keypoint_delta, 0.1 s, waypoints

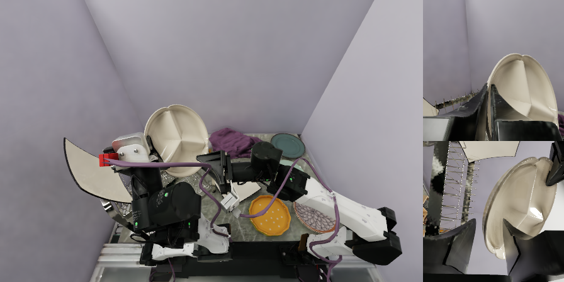R -39 408 275, -100 7 -2, -7 -99 -13, 43. L -167 279 263, -26 -35 90, 96 -6 26, 6. Camera 880, -2 74 67, 100 3 0

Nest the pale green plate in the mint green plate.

R500500501499494501500509506 L502500500492498498505497501
